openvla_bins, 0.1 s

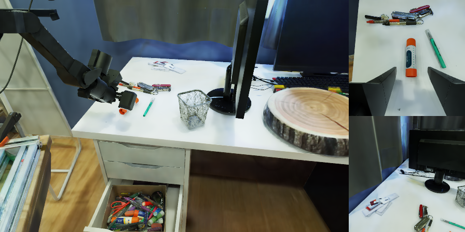R -203 -53 821, 25 22 94, 92 25 -31, 56. Camera 489, 1 -82 -57

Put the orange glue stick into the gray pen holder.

128 133 133 127 127 128 149
